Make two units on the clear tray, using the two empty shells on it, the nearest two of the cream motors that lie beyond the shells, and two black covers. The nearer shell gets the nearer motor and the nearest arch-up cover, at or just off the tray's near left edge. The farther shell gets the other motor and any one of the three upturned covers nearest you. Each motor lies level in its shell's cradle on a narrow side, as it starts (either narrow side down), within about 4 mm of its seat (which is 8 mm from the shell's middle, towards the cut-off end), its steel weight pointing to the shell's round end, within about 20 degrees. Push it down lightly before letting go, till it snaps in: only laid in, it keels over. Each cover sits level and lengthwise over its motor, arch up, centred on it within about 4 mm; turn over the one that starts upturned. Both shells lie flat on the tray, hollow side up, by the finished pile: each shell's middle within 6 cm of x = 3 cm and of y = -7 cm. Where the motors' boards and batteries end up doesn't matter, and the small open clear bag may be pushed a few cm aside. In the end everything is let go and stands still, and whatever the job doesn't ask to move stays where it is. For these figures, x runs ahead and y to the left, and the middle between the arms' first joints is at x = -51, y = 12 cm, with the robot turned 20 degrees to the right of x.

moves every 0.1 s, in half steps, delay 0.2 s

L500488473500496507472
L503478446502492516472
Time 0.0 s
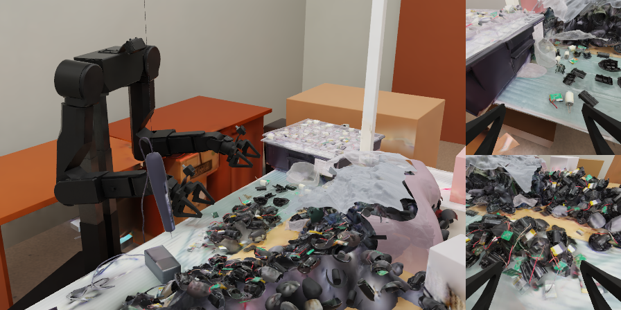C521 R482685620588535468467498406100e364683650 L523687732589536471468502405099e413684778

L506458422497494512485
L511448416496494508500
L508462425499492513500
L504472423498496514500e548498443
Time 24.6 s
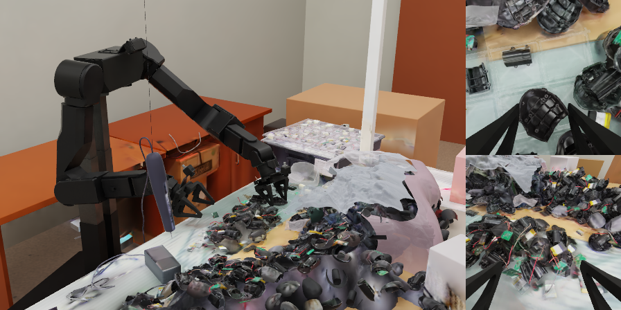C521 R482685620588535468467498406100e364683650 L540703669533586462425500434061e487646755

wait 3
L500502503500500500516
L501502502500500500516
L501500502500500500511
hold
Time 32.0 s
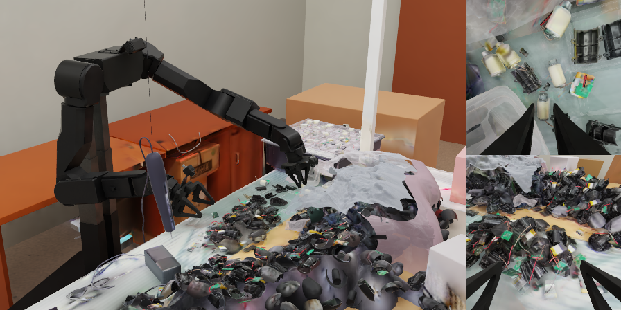C521 R482685620588535468467498406100e364683650 L564702705527595488425513436024e495631760

L501500502500500500483
L501500502500500500483
L501500502500500500492
L500500500500500500493
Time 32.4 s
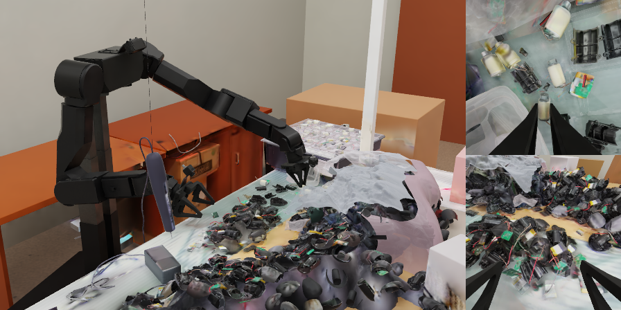C521 R482685620588535468467498406100e364683650 L564702705527595488425513436014e495631760

L500500500500500500493
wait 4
L506482498
L510464497
L501436484500494500490
L495408472498490497490
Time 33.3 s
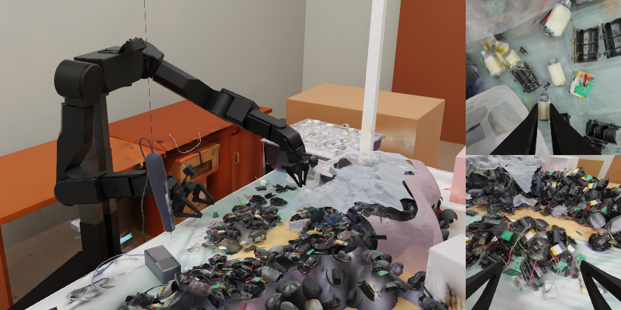C521 R482685620588535468467498406100e364683650 L564702706526596490424513436014e495631760

L478408452491490491490
L463426455493484493490
L452450458493488497490
L444474459496488498490
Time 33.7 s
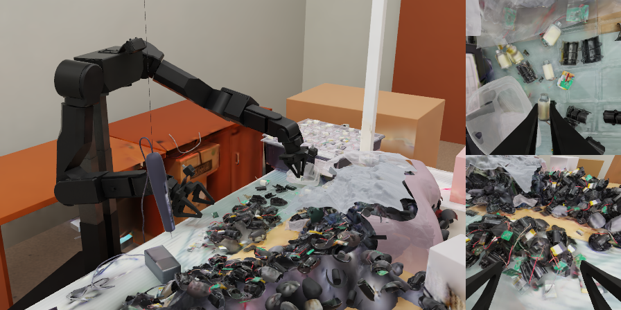C521 R482685620588535468467498406100e364683650 L560688699528596494434515427014e495632762

L441478459496484498490
L440478447493488497490
L437482440493490497490
L432488443496488498490e497506472
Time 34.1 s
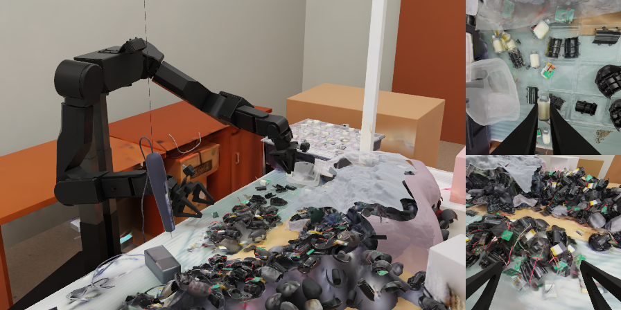C521 R482685620588535468467498406100e364683650 L549685695529596498445515418014e493635761

L434494449497488500490e502498472
L437494450499490498490
L437490447496488498490
L435494448497490500490
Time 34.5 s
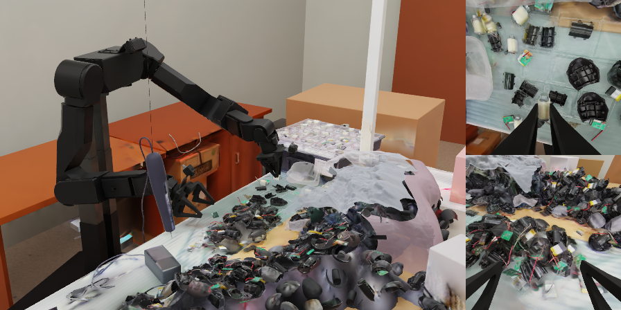C521 R482685620588535468467498406100e364683650 L538685687530595501457515411014e492638755

L432508450498488501490e499492454
L438514456498486501490e502486454
L453504462500492497490
L474486467496494495490
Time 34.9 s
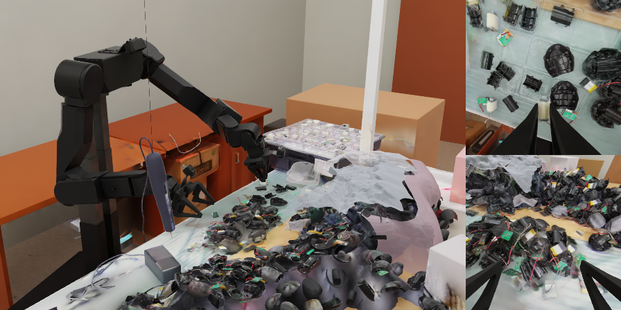C521 R482685620588535468467498406100e364683650 L524689679528596505468515407014e490639747

L490500483
L500514493e509482491
L500520497e510480493
L511510505504502495490
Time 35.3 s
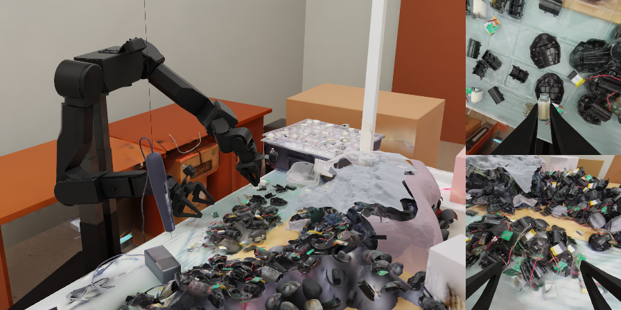C521 R482685620588535468467498406100e364683650 L519691674527596503470511405014e490639742

L515498504
L510502503
L506506501e509480496
L504510502e511478495
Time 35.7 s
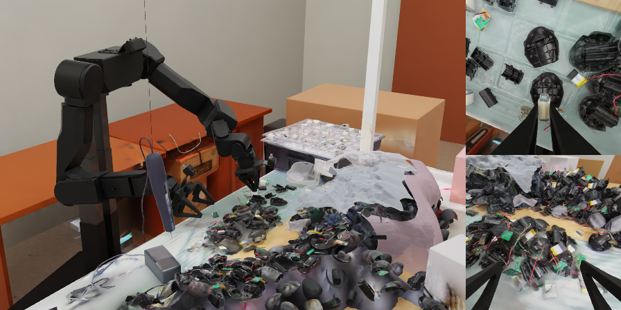C521 R482685620588535468467498406100e364683650 L521693675531595505469514406014e490638742

L515494504503500493490
L515490504
L511496505
L507498503e508484497
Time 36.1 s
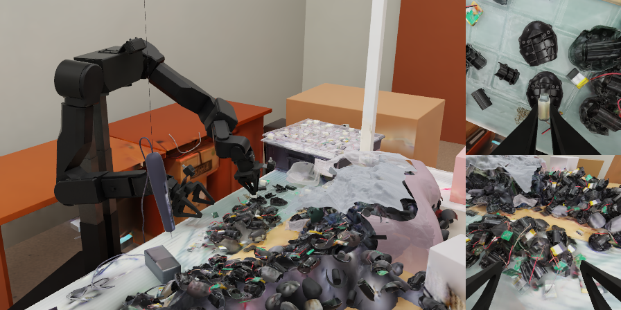C521 R482685620588535468467498406100e364683650 L520696674530595504469514406014e491636741

L507498503e508484497
L515488504
L514484502
L513486501
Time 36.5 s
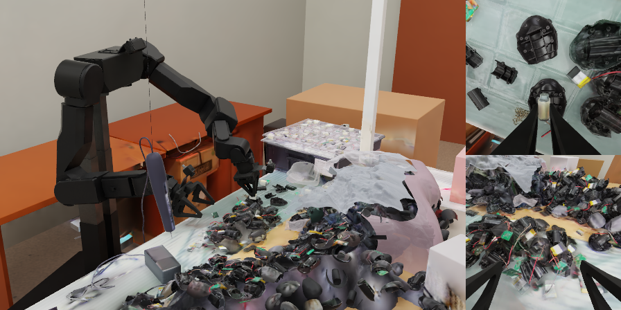C521 R482685620588535468467498406100e364683650 L519697674529596505469514406014e491635740

L513486501
L508490501
L504496502
hold
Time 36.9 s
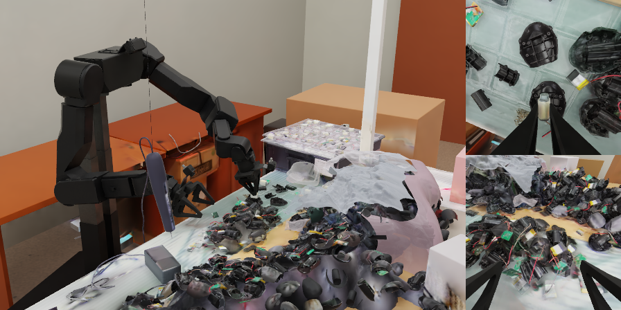C521 R482685620588535468467498406100e364683650 L520696674530595504470514406014e491635740

L502498503
L502498503
L502498503
L504498502
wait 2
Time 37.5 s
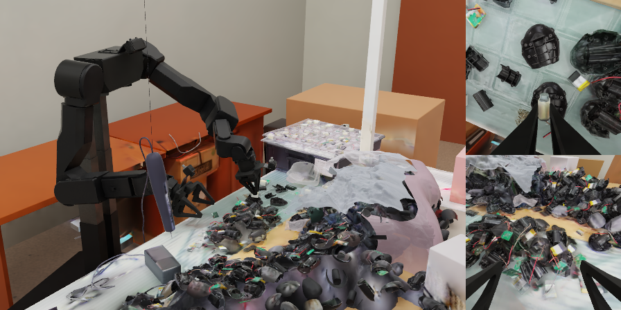C521 R482685620588535468467498406100e364683650 L520696675530595505470514406014e492634740

hold
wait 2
L487480499
L476460498
L483474490
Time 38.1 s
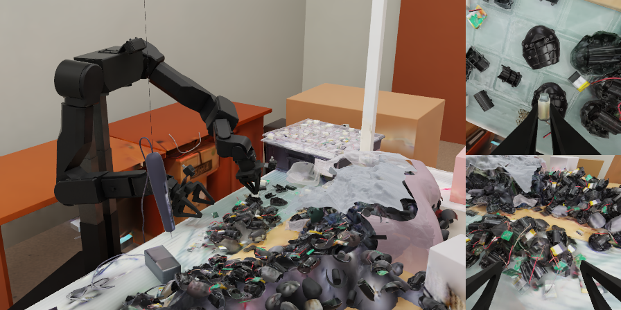C521 R482685620588535468467498406100e364683650 L520695675529596505472514405014e492633741

L490500490500506497490e503488490
L489522498e499498491
L489522498
L494516495
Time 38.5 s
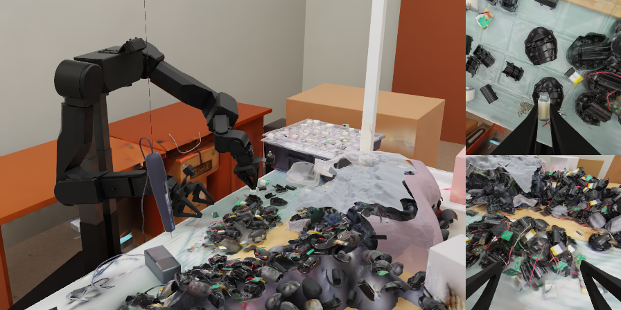C521 R482685620588535468467498406100e364683650 L518692675530595505470514405014e493631741

L492520496
L489518495
L486518495
L484518494
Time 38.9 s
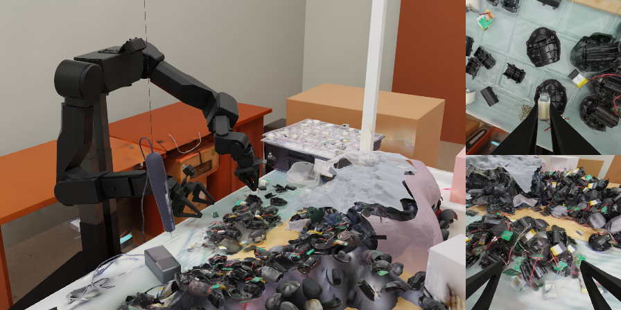C521 R482685620588535468467498406100e364683650 L520693675532595505471515405014e493631740

L484516494
L484514492e499500491
L484514492e499500491
L490506493
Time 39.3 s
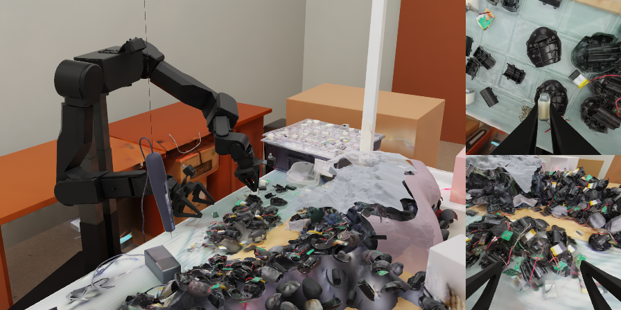C521 R482685620588535468467498406100e364683650 L519694675531595504471514405014e493631740

L494502495
L496504498
L497504500
L497504500
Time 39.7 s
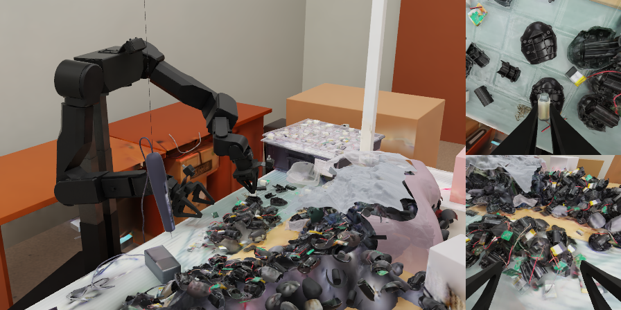C521 R482685620588535468467498406100e364683650 L518695674531595505470514406014e493631739

L497502500
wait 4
L498506501
L497510502
L494516502
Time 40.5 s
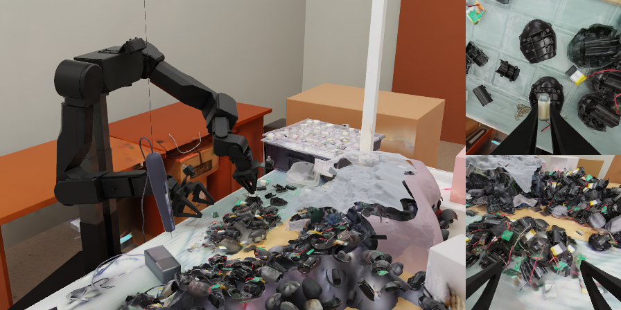C521 R482685620588535468467498406100e364683650 L518695674531595505470514406014e493632739

L491520501500498500490
L493518500
L496514501
L500512500
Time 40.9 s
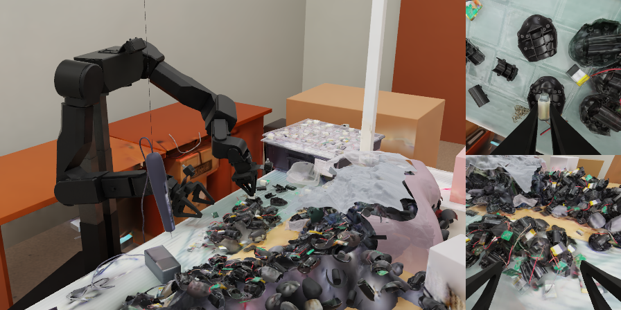C521 R482685620588535468467498406100e364683650 L517698674531595505471515406014e492633739

L501510502
L498514501
L498516501
L497518502
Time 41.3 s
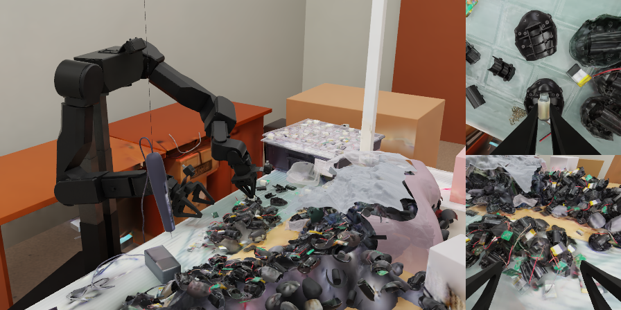C521 R482685620588535468467498406100e364683650 L517699674532595505471515405014e491634739

L496518505
L500500500500500500490
L500500500
hold
